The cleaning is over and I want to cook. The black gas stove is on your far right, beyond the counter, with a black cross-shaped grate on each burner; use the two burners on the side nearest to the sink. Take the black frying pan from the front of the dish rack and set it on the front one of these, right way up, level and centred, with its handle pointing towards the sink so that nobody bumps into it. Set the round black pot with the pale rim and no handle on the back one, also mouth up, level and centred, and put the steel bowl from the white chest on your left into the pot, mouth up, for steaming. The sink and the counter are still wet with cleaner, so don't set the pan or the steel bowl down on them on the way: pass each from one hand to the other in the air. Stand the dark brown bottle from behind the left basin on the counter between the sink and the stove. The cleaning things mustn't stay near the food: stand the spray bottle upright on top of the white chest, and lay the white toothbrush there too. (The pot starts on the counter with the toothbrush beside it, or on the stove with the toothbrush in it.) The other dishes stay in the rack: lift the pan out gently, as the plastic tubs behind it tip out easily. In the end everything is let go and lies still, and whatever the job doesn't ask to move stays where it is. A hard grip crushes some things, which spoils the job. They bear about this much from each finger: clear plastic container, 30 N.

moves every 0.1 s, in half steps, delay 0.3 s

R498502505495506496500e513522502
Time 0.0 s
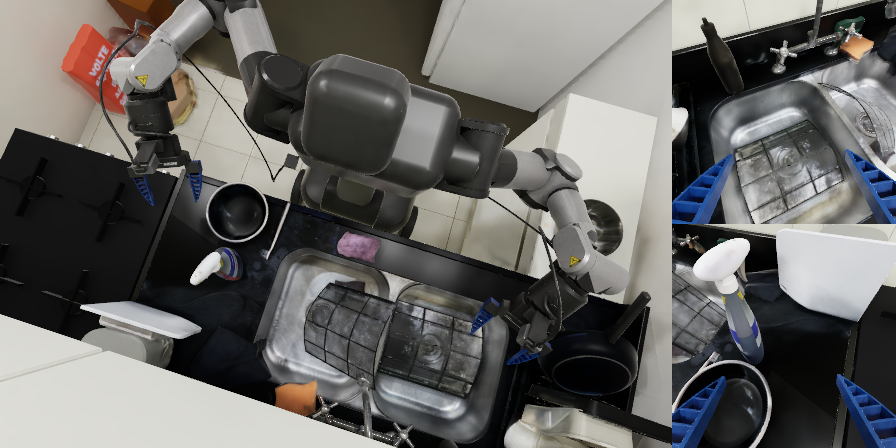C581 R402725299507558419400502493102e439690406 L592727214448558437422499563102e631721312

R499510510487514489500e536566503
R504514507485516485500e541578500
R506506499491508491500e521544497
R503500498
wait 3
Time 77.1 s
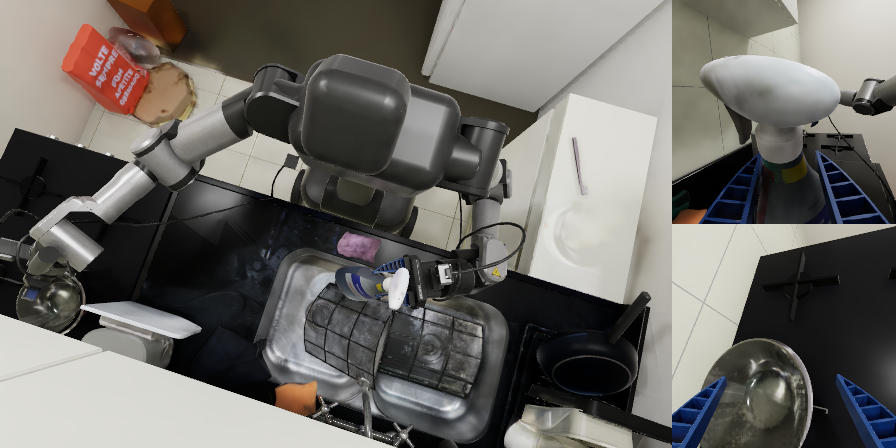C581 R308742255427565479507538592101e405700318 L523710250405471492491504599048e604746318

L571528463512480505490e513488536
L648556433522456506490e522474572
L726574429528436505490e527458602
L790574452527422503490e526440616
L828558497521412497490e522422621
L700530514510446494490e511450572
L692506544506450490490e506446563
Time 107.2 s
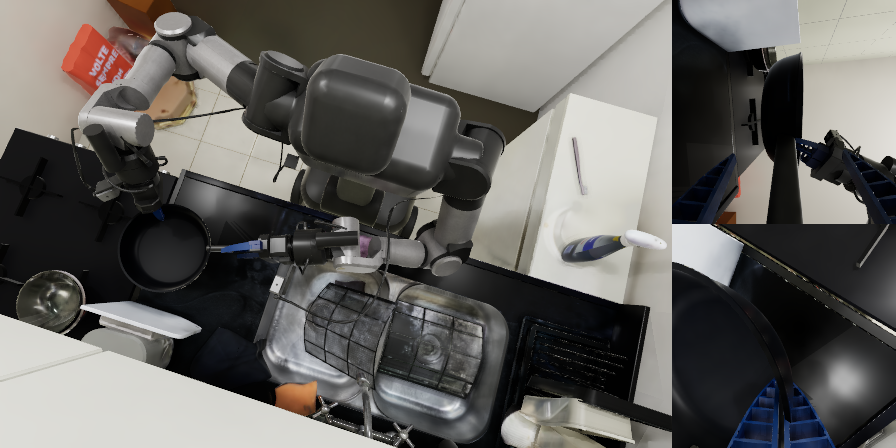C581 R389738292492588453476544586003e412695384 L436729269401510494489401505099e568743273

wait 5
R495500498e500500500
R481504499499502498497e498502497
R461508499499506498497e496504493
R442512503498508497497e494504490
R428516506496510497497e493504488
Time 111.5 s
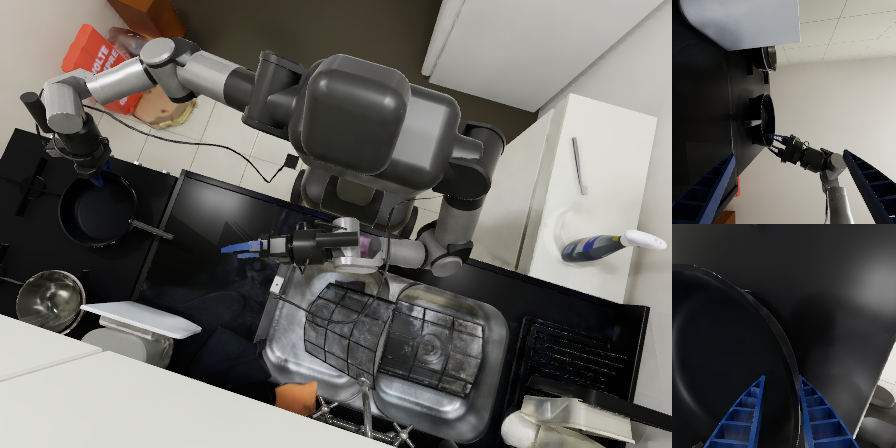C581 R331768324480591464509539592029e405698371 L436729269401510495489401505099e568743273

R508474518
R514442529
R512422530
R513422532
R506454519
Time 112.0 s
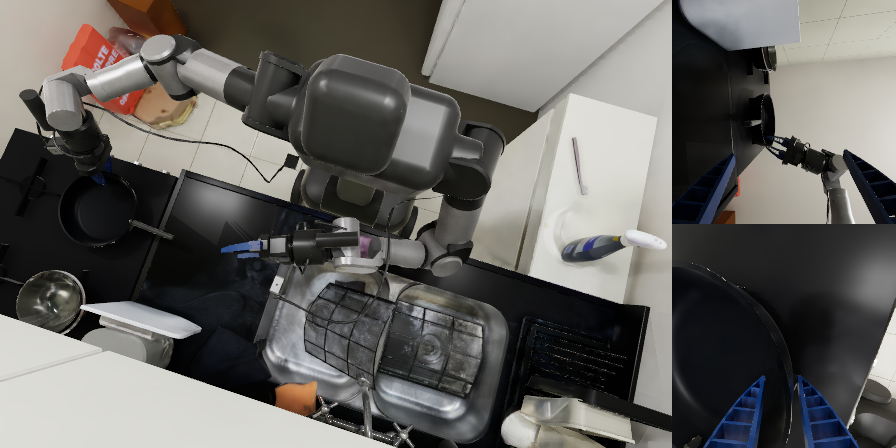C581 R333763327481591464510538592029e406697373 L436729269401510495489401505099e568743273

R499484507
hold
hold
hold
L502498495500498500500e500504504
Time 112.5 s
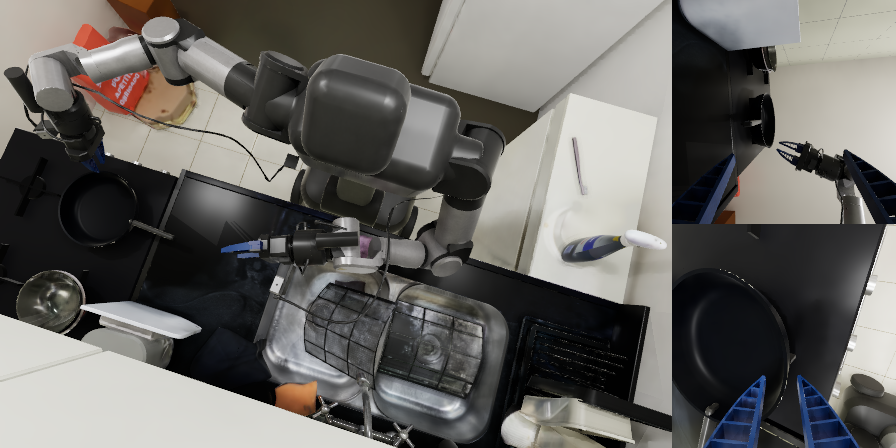C581 R335754331480592465510538592029e408692379 L436729269401510495489401505099e569743273

L510496481502494503500e509508511
L524490457504488507500e521514521
L539488435506482510500e532518528
L556488416508476514500e542522538
L576492398506470515500e549524551
L598500384505464513500e557522560
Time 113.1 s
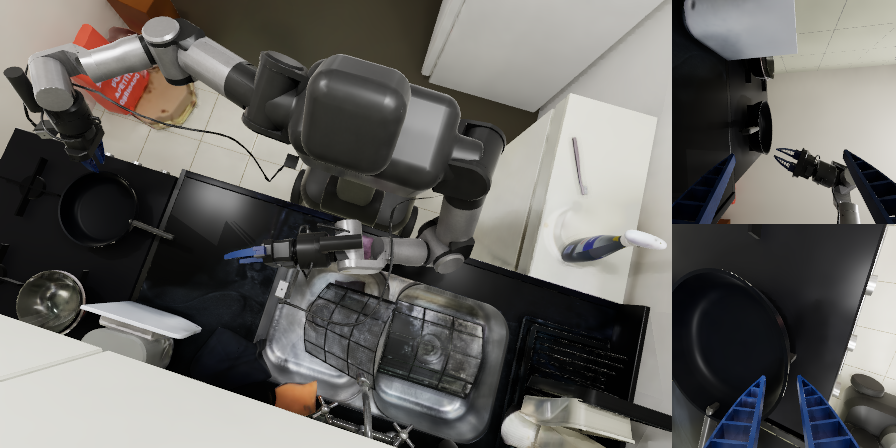C581 R335754331480591465509538592029e408692379 L440727262401506488494400502099e572745277

L621508377504458511500e561520569
L645516375500454509500e567514579
L669526380497452504500e569508587
L691534391495450498500e572498595
L708534409492448493500e571488602
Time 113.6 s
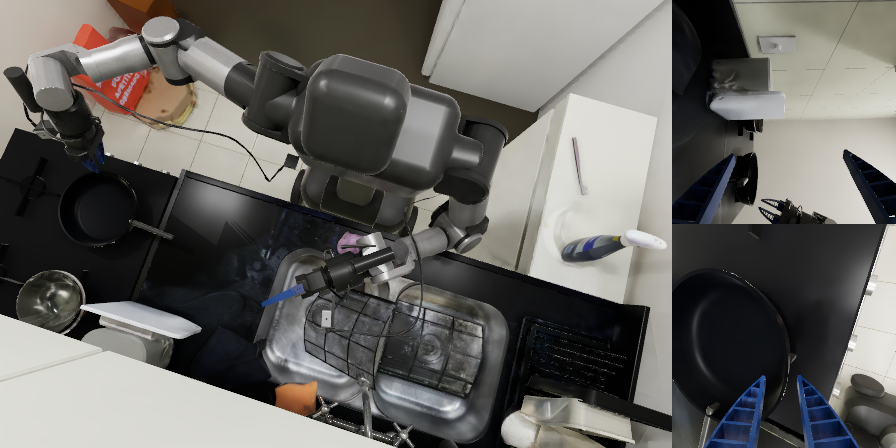C581 R335754331480591465509538592029e408692379 L463726236408496460505400500099e584749290

L718534431488448486500e569478606
L722528454487452480500e567466607
L720520475485456474500e561454605
L710508495482460469500e555442602
L693496513481464462500e550432598
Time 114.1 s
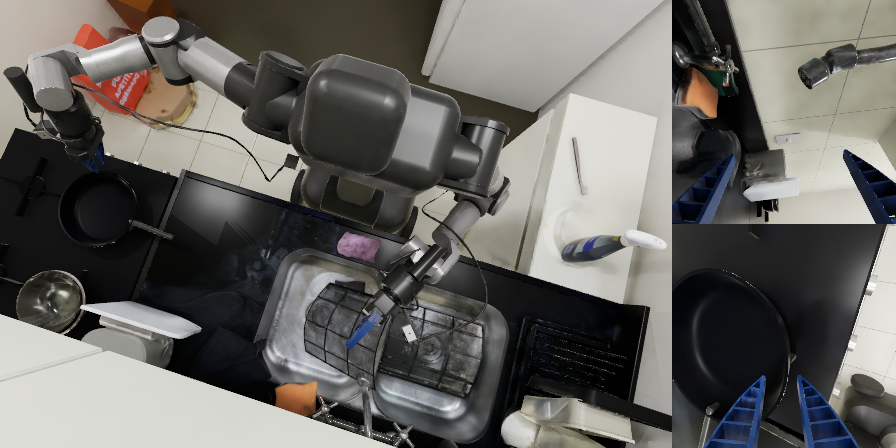C581 R335754331480591465509538592029e408692379 L519734212437494422496401511099e603745317

L669484527484470459500e544426590
L644474536485476458500e536420581
L619466541485482458500e529418573
L594464541486488459500e524418562
L573464540489492460500e519422551
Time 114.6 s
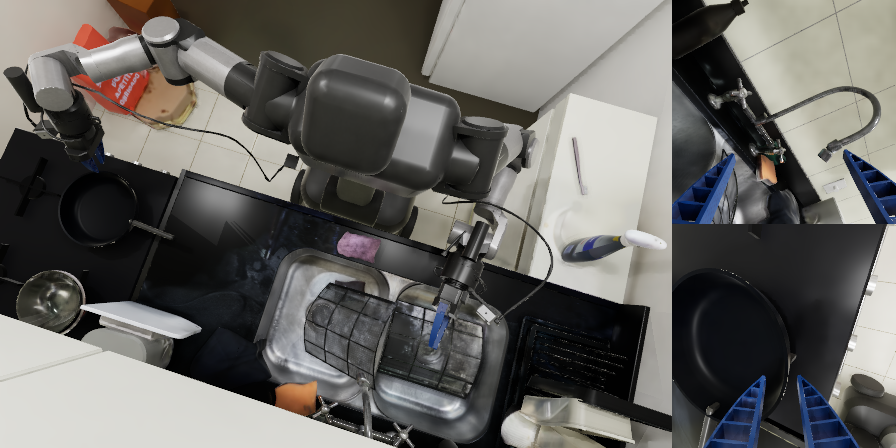C581 R335754331480591465509538592029e408692379 L563732214459496409463409521099e615731339

L552468535492496465500e514428541
L535472531492500470500e509438532
L523478524495500475500e505450525
L514484517496500481500e503462517
L506490510499502489500e502476508
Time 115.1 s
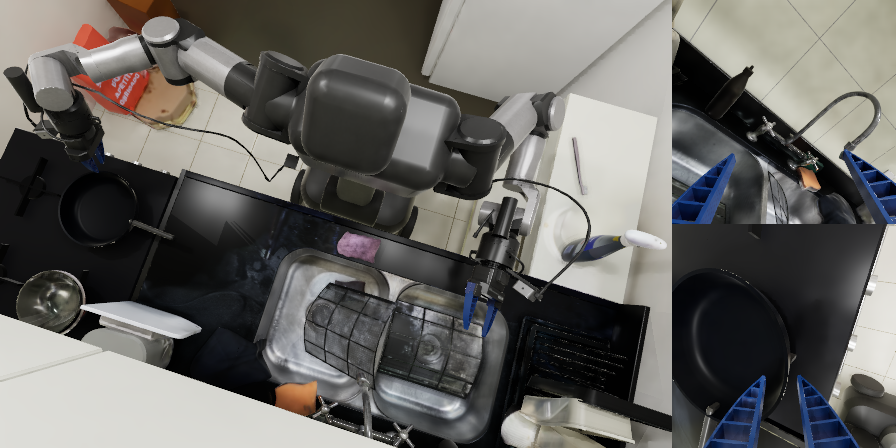C581 R335754331480591465509538592029e408692379 L582723224466498406434430526099e620713353

L503496505e502490503
hold
hold
hold
hold
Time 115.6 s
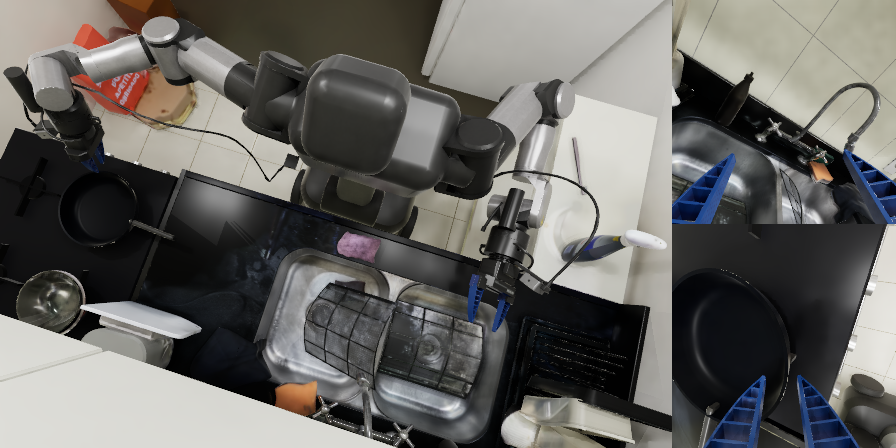C581 R335754331480591465509538592029e408692379 L585720227465500406426438528099e621705356

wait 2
L511514496504496495500e502500499
L547554490517488486500e509490495
L595604486532478471500e519476489
L640636493544472459500e527466483
L673644511550466454500e530458476
L696632530552464450500e531454473
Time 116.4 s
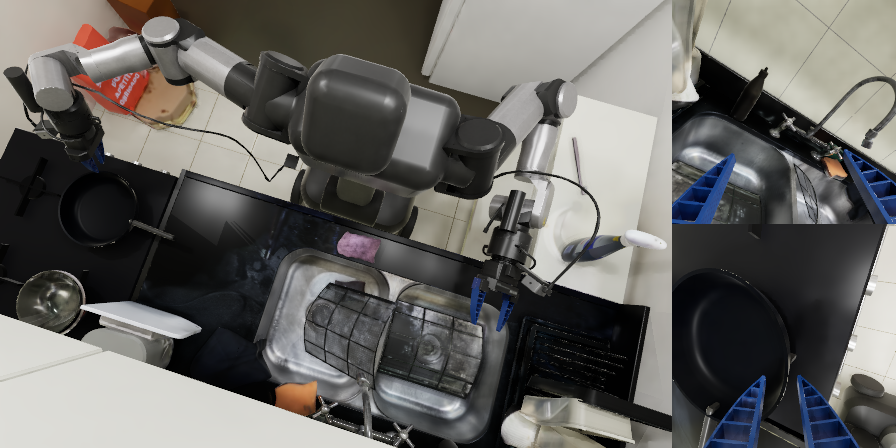C581 R335754331480591465509538592029e408692379 L595731225474515405418445514099e623702354

L697604545549466448500e528456473
L681572552544470455500e524462473
L644544548535476464500e519470476
L588522531521484479500e512482484
L534508511509494491500e505494493
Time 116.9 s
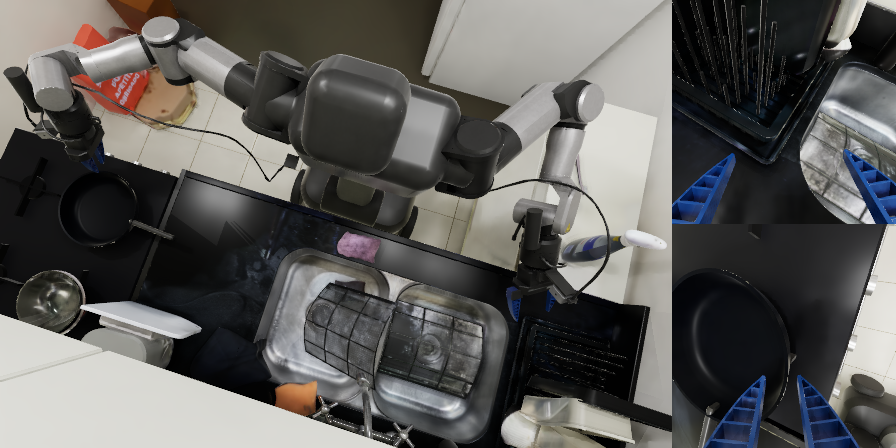C581 R335754331480591465509538592029e408692379 L638759232514554417405483474099e629694350

L508502502
hold
hold
hold
L501502497500500500460
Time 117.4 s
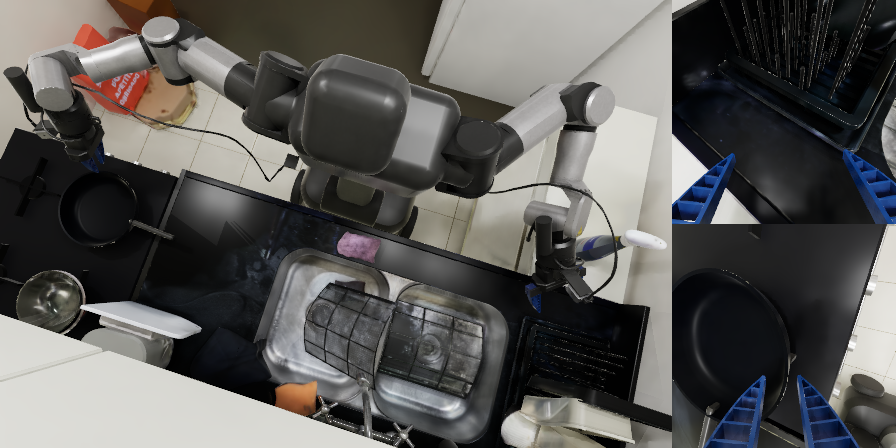C581 R335754331480591465509538592029e408692379 L654764237529562427407500463099e631690347

L500506496500500500460
L501510497500500500460
L501512497500500500460
L501512497500500500460
L500512496500500500461
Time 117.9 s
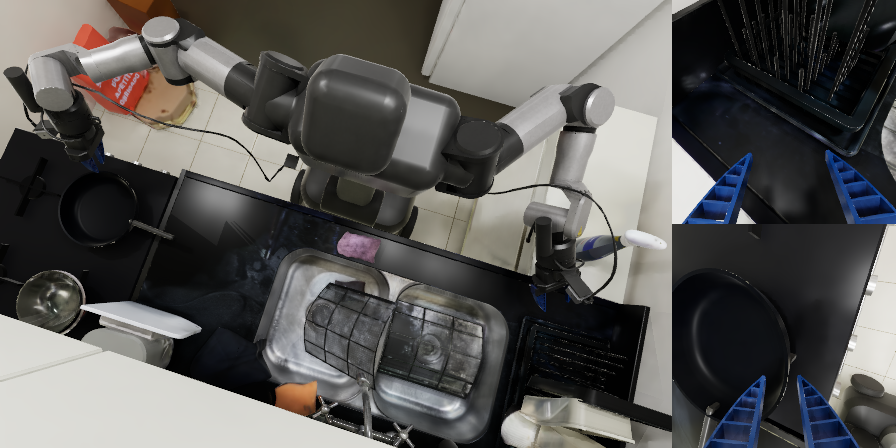C581 R335754331480591465509538592029e408692379 L654764236529562427407500463061e631691346

L501512497500500500477
L501510497501500502495
L499510498
L498510497
L498512497
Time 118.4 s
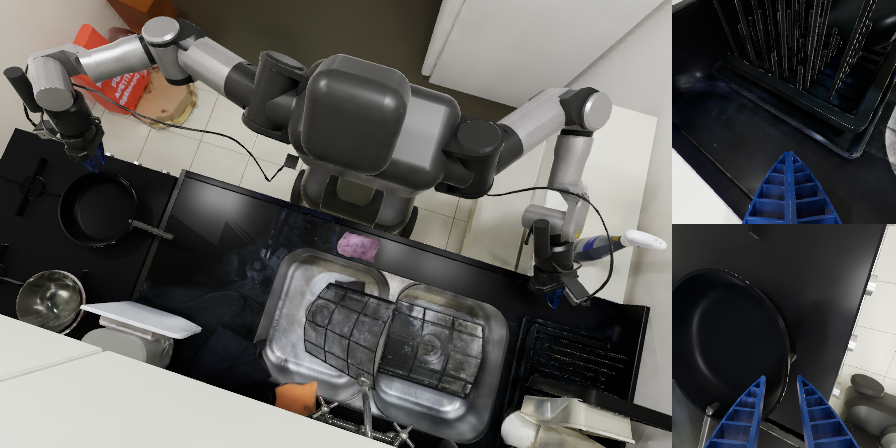C581 R335754331480591465509538592029e408692379 L654767235529562427407501464000e632693345

L500510496
L500510496
L500512496
L498512497
L501512497
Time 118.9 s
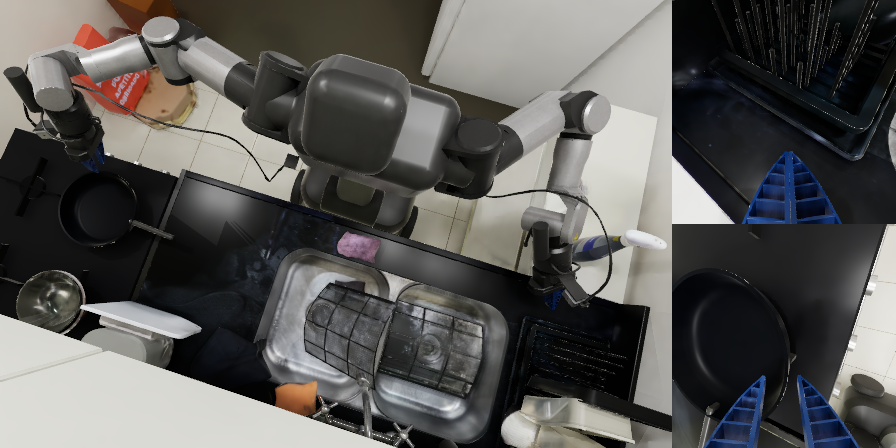C581 R335754331480591465509538592029e408692379 L654769234529562427407500464000e632695344

L501512497
L501510497
L498510497
L501510497
L501512497
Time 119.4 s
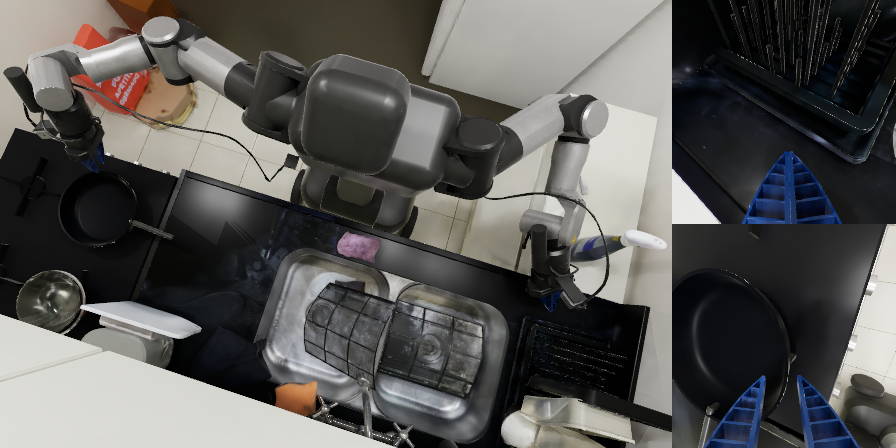C581 R335754331480591465509538592029e408692379 L654771233528562427407500464000e632697343

L501512497
L498510497
L500510496
L500512496
L500512496
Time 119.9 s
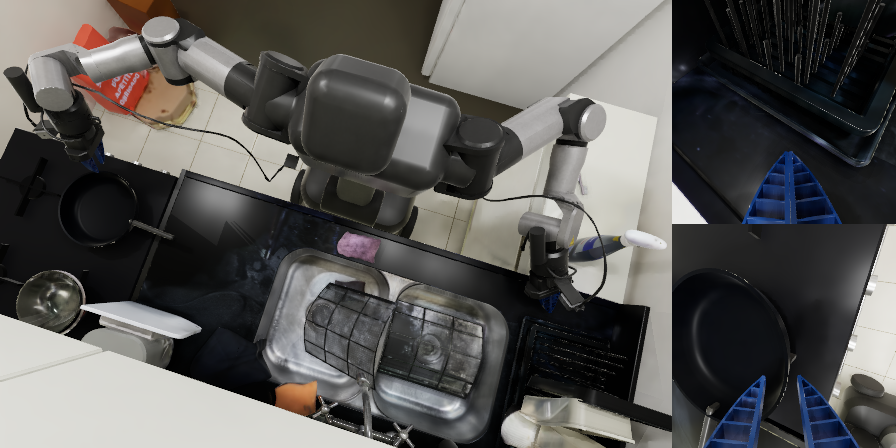C581 R335754331480591465509538592029e408692379 L654773232528562427407500464000e632699342

L500512496
L501510497
L500506496
L499506494
L500504496
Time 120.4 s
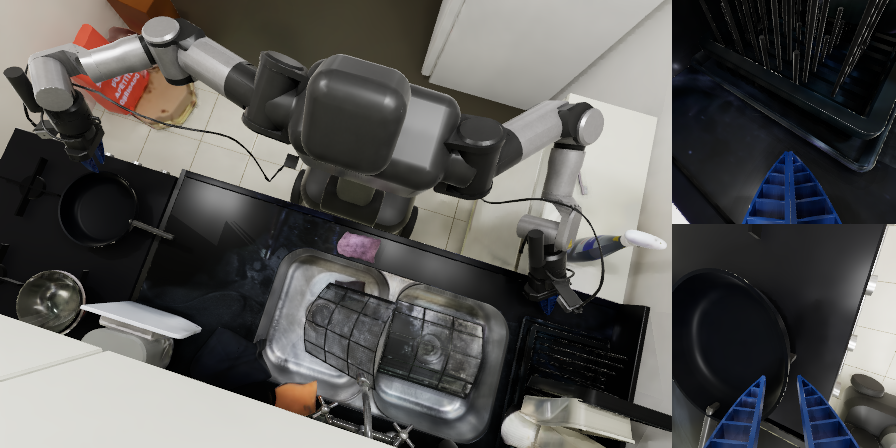C581 R335754331480591465509538592029e408692379 L654775230528562427407500464000e633702340

L500504496
L501502493
L501502493
L501504493
L501504493
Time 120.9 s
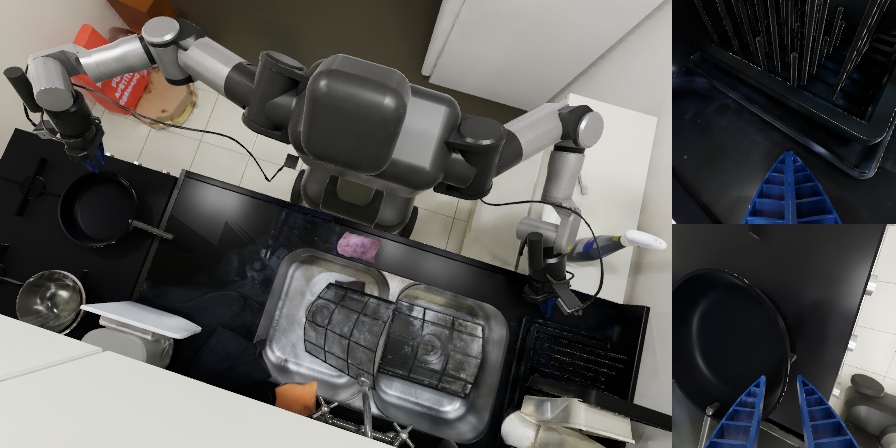C581 R335754331480591465509538592029e408692379 L654775228529562427407500464000e633702339

L498504492
L498504492
L500504491
L500502491
L501502493
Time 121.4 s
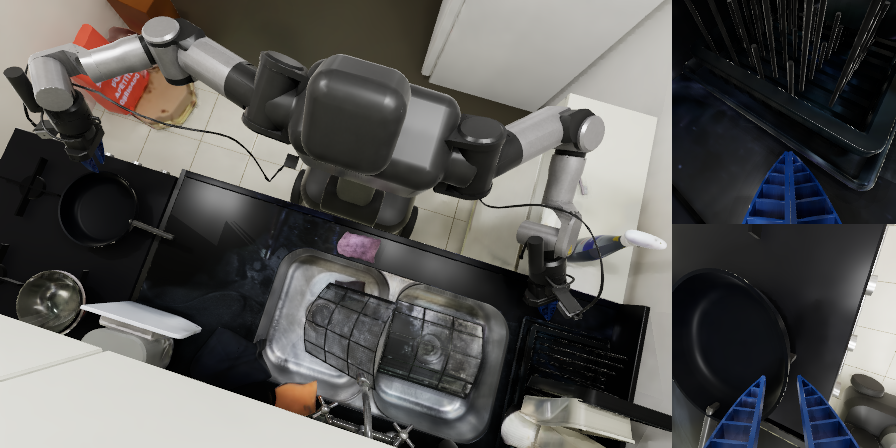C581 R335754331480591465509538592029e408692379 L654775226529562427407501464000e634703337

L501504493
L500504491
L496500489
L495500487
L500500500
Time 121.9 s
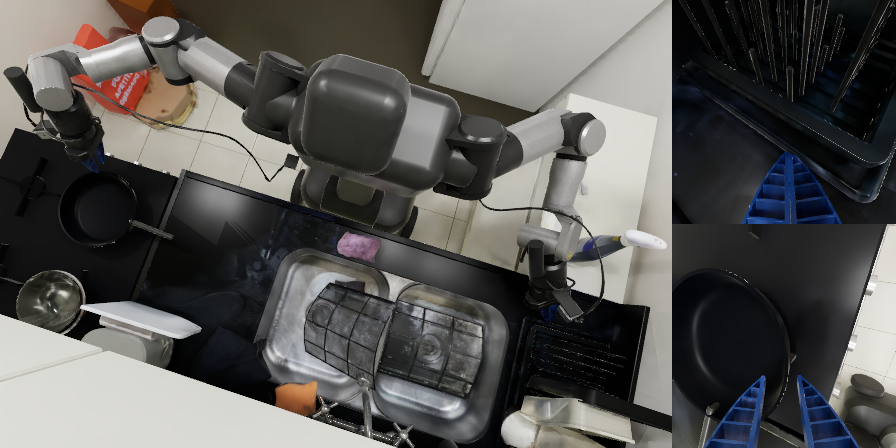C581 R335754331480591465509538592029e408692379 L654776224529562427407501464000e634703335

L500500500
hold
hold
L500502496
L501502493
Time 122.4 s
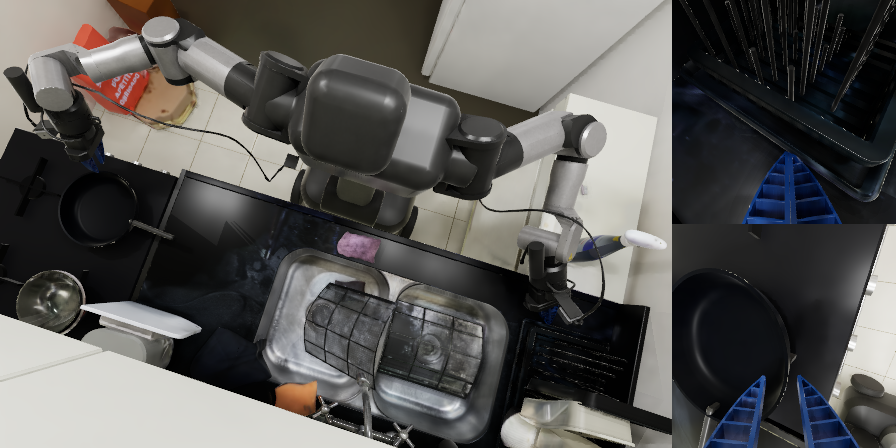C581 R335754331480591465509538592029e408692379 L654776223529562427407501464000e635703333

L499500489
L498500488
L495498487
L495498487
L495500487
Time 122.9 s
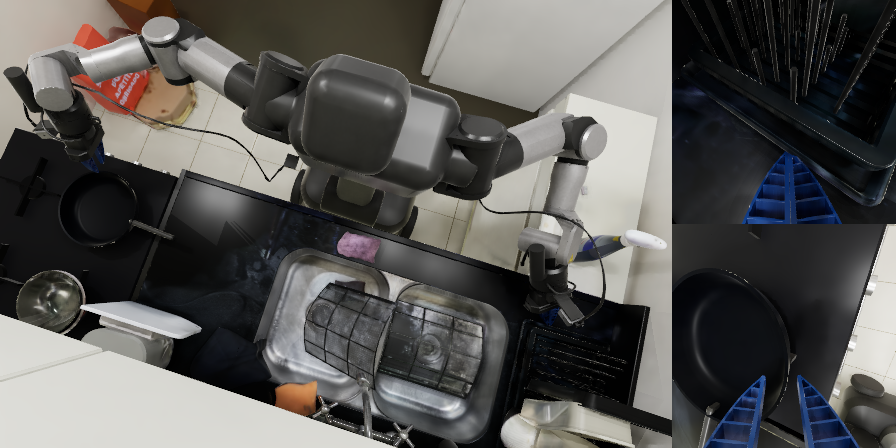C581 R335754331480591465509538592029e408692379 L655776222529562427407501463000e635704332

L498500488
L496492514
L496482539
L502462552502500499540
L502444549502498499540
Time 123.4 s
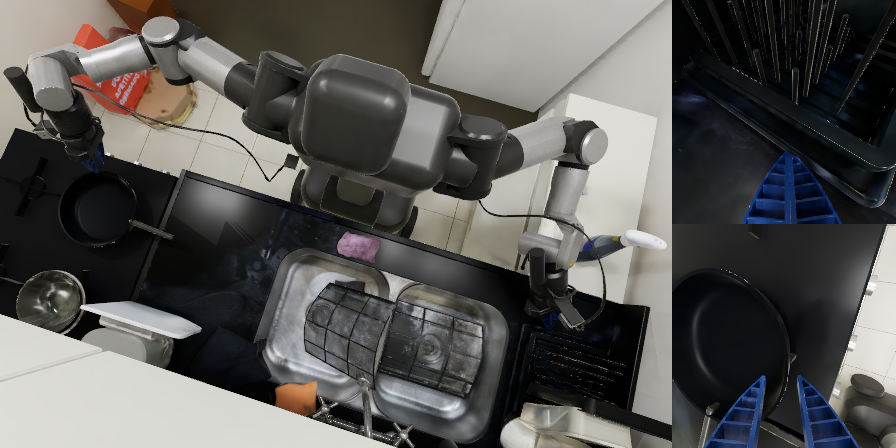C581 R335754331480591465509538592029e408692379 L654776220529562427407501464000e636703331

L502428536500500500540
L503420530500500500540
L503450517499500498540
L501486506501500497531
L501500502500500500515
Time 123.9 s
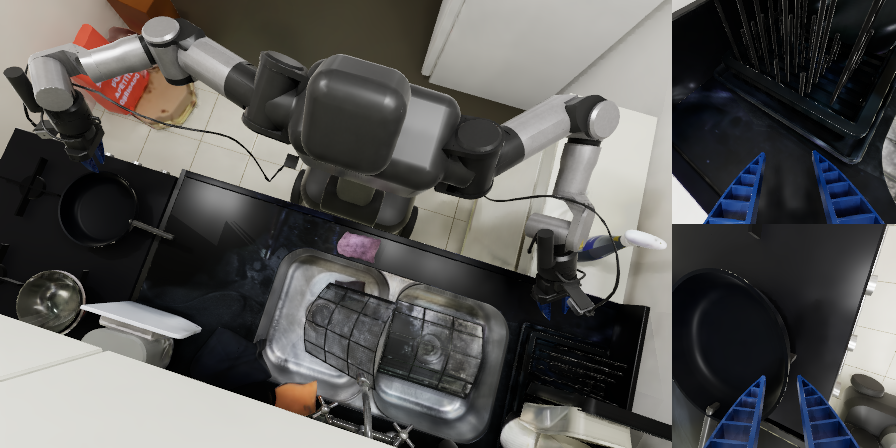C581 R335754331480591465509538592029e408692379 L654760231529562427407500464058e634691340

L501500502500500500505
hold
hold
hold
L494502501497500504500e497506506
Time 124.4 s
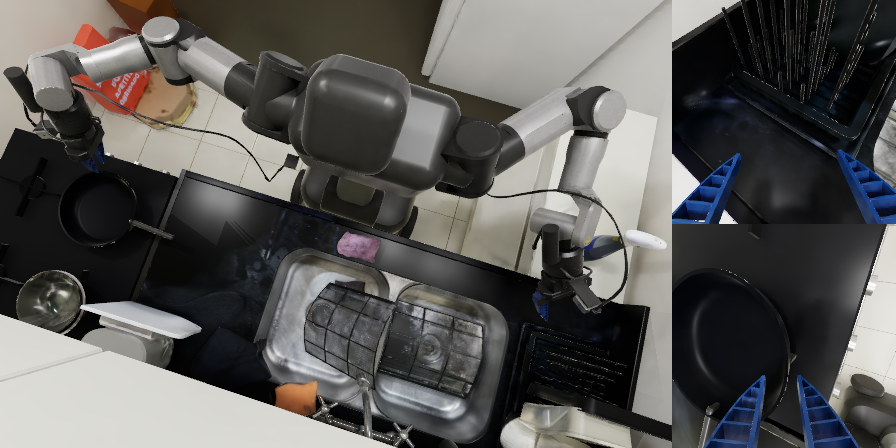C581 R335754331480591465509538592029e408692379 L654758232529562427407501464089e633688344

L476506502485500511500e486526524
L444512502472504523500e469554547
L408518503464508534500e451578560
L375514501459512541500e436594561
L342506497456516545500e420600554
L327494494457518547500e413598542
L329482493461520545500e417584528
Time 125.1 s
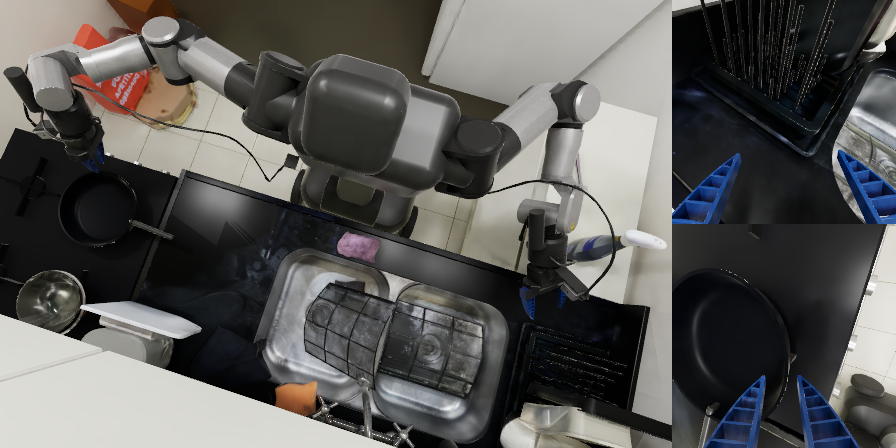C581 R335754331480591465509538592029e408692379 L640760232516548414408476470089e626698351

L359474494470518537500e431564516
L409480498482512521500e452540509
L456490499491506508500e474520503
L486498499
hold
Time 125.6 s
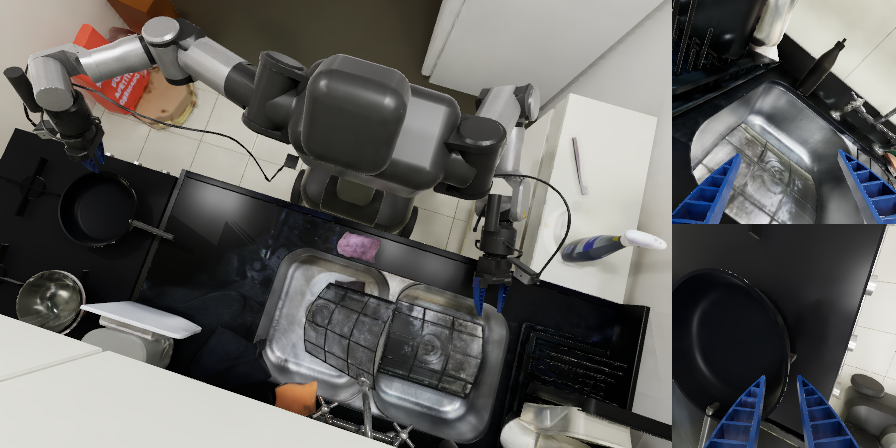C581 R335754331480591465509538592029e408692379 L601757231488518402421439498089e608718360

hold
hold
L499502494e503504496
L501506481500500496500e506516485
L505512463497498490500e505530472
L505516444495496487500e505546456
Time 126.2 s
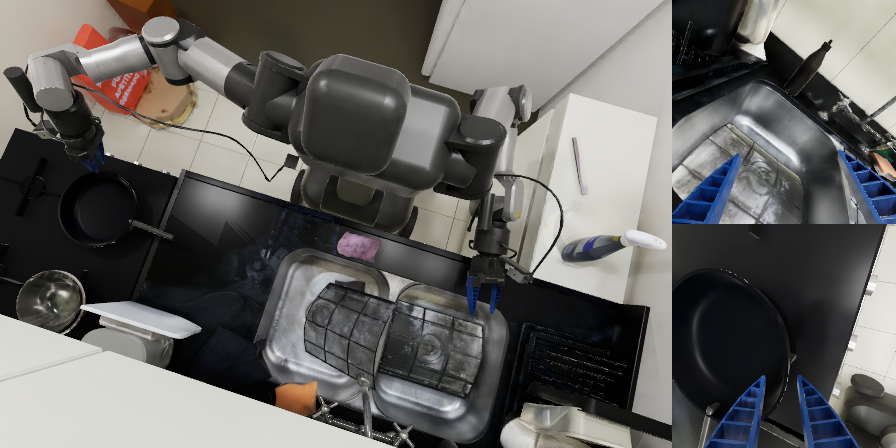C581 R335754331480591465509538592029e408692379 L599756231487516402422438500089e605721360

L503520427496496484500e506556442
L497520412495498480500e505562426
L492516399495498475500e499564411
L483510388495498475500e492564399
L476504378496498477500e486560389
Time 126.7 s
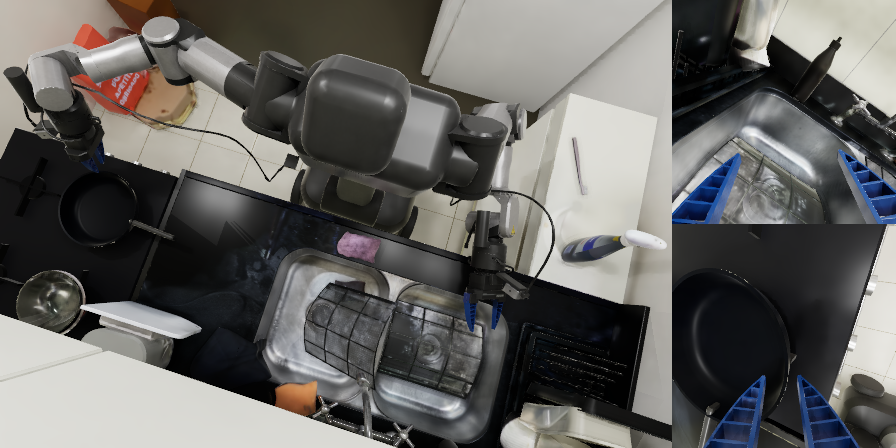C581 R335754331480591465509538592029e408692379 L600761218492515402415448499089e606731350

L466496374498498476500e481552380
L459484374499500473500e477540377
L453474375499502473500e473528378
L450466381500502475500e470516381
L447460392501504477500e470506389
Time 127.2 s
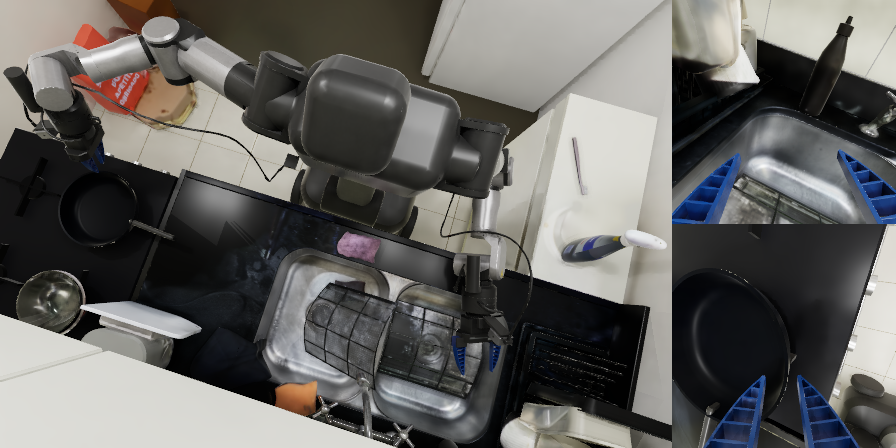C581 R335754331480591465509538592029e408692379 L594763185498515401404473498089e603745320

L450456407502504478500e469498400
L456456421501504481500e470492414
L460458437501504486500e475488431
L470468455501502490500e482488448
L483480473501502493500e490492469
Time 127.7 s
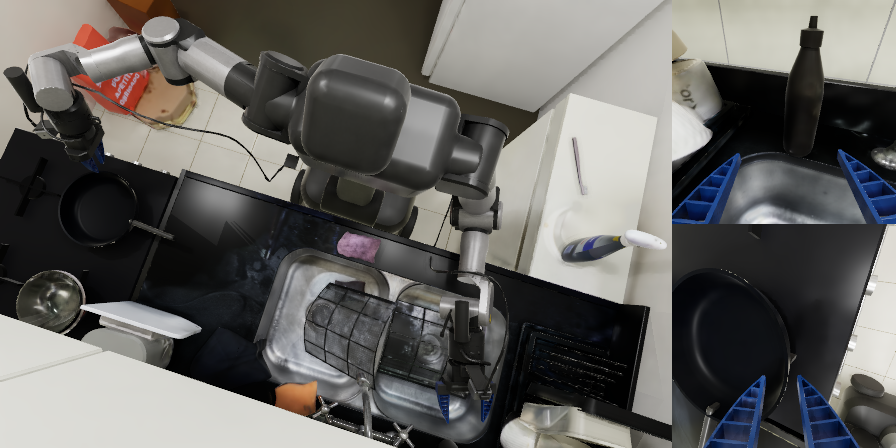C581 R335754331480591465509538592029e408692379 L584755161499517401400493500089e596748296

L494494490e496498489
hold
hold
hold
hold
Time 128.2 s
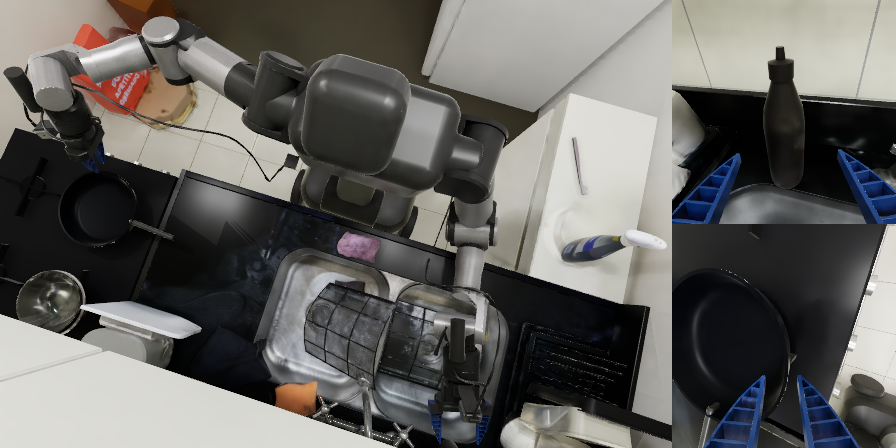C581 R335754331480591465509538592029e408692379 L578750153498517402400501502089e592746285

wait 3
L501502493e497500495
L501506477e492494482
L500508459e489488465
L499510445e487480452
L499508441e484476447
L497506442e481472446
L498504448e482472451
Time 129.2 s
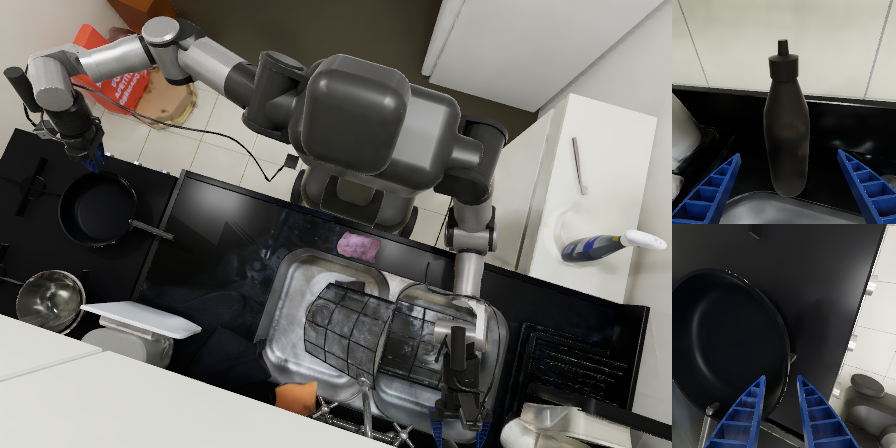C581 R335754331480591465509538592029e408692379 L579752146498518402400500502089e590744280

L500502459e486476459
L499498473e491484475
L499496489e497492490
L497498499
hold
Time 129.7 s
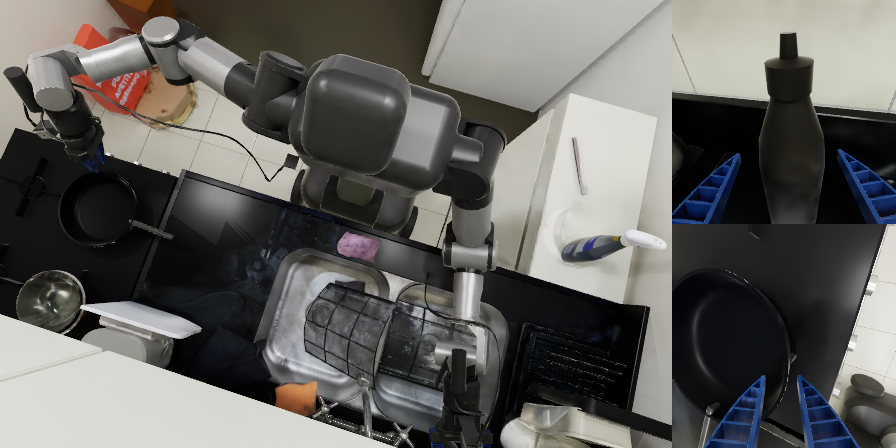C581 R335754331480591465509538592029e408692379 L579754134498518402400501502089e587738270

hold
hold
L497500499500500500460
L497500499500500500460
L498500501498500501460
L500500500500500500460
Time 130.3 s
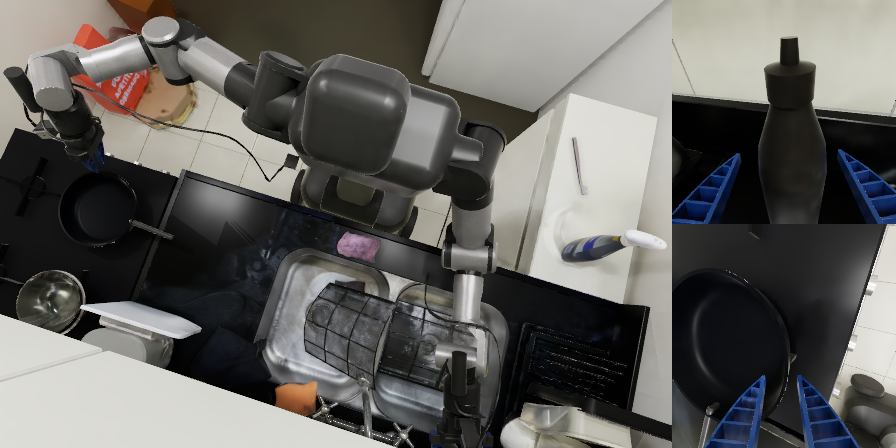C581 R335754331480591465509538592029e408692379 L579754134498518402400501502075e587738269

L502500499500500500460
L502500499500500500460
L500500500500500500460
L503480510
L506460519
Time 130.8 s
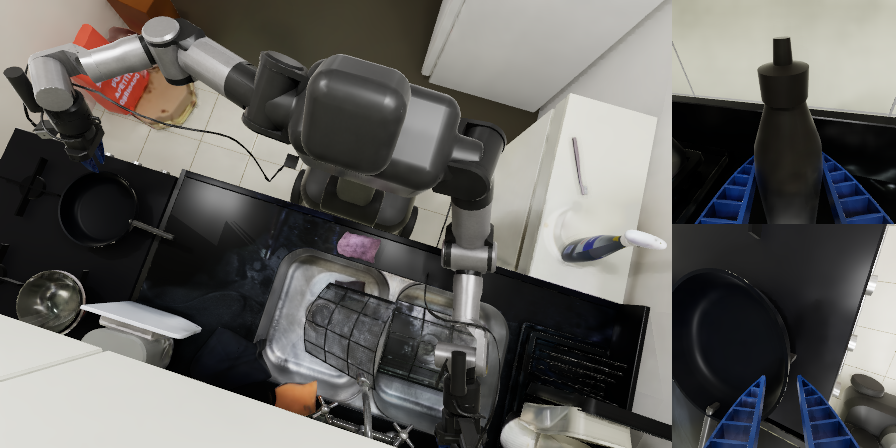C581 R335754331480591465509538592029e408692379 L579753134498518402400501502052e587738269

L506444522
L506444522
L502466512
L499486503
hold
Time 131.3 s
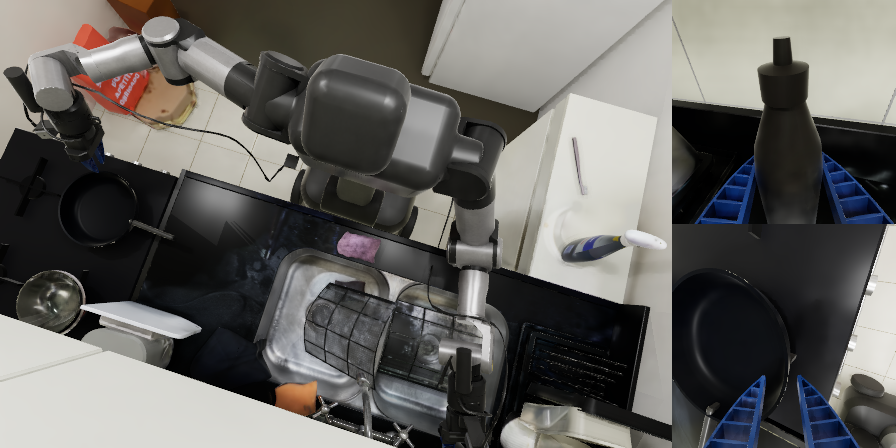C581 R335754331480591465509538592029e408692379 L581745139499519402400500501052e591739271

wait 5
L498498505497502499490e503502505
L496496518493504495490e512510521
L490494540488510491490e525516541
L481492564484516488490e537522562
L468492587481522486490e543522581
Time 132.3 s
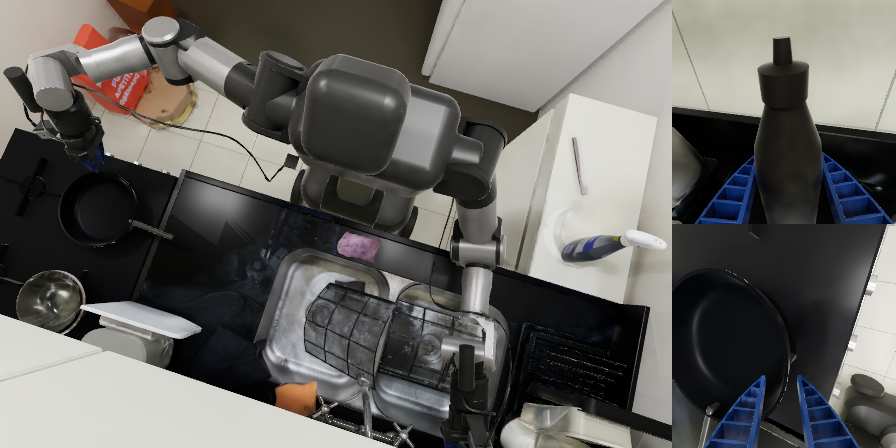C581 R335754331480591465509538592029e408692379 L580743140497515401400502503052e595740276

L451492610481528486490e549518596
L436492632481532486490e552510609
L422488651481536490490e551498616
L414486665484538493490e548488618
L412480671486540496490e541476614
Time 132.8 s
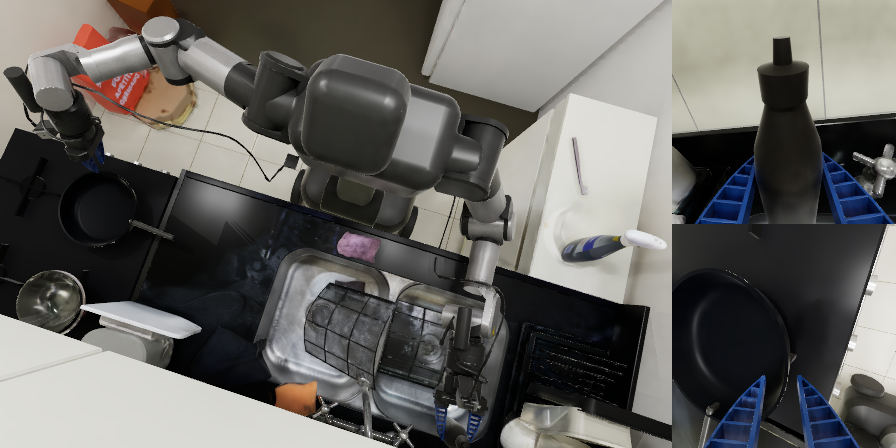C581 R335754331480591465509538592029e408692379 L571739161479500402403514521052e603743293

L416472666488538500490e536468606
L427470653492534502490e528464595
L440468630496528505490e522464577
L458474597497520504490e513470557
L476484559498512501490e508482535
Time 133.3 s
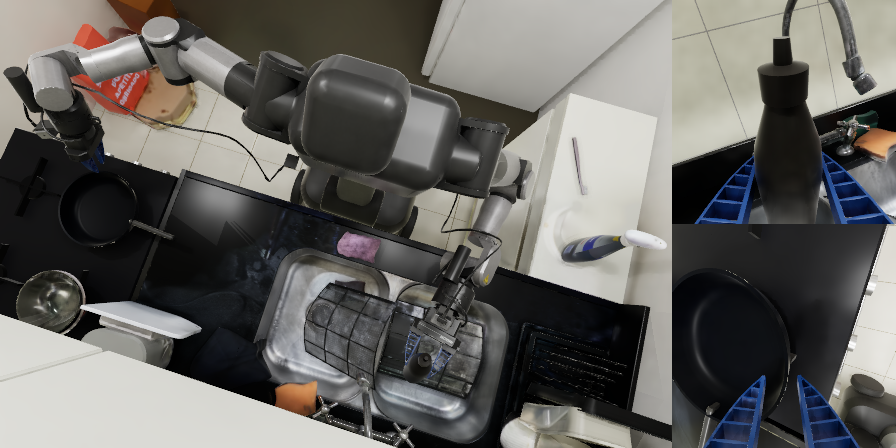C581 R335754331480591465509538592029e408692379 L548732203447487416416523550052e614739320

L492496523e503492514
hold
hold
hold
hold
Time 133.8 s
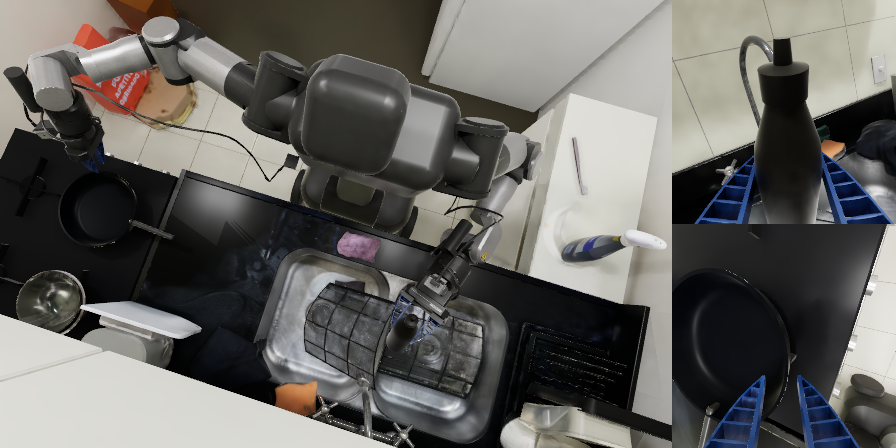C581 R335754331480591465509538592029e408692379 L540727220436485424423523560052e616734330

L496502497501500502490e496504497
L481504495504502507490e490514487
L457506489508506514490e482526471
L432508485511510519490e475534455
L405508487513514523490e466542439
L377508493516522525490e457544428
L350506506519528522490e448542415
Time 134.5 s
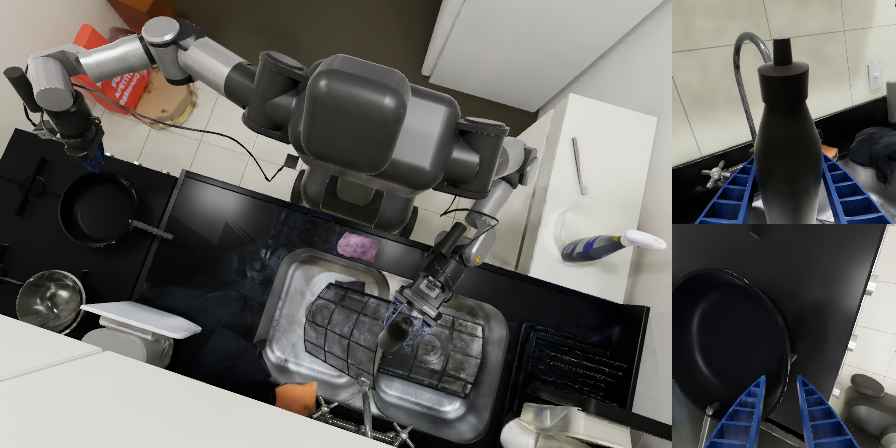C581 R335754331480591465509538592029e408692379 L534728219435483426424515563052e614737326

L327500523518534520490e438536406
L308494546518540515490e428530400
L296496570517544509490e424518396
L295496596512548500490e416508396
L303502619505550493490e415494397
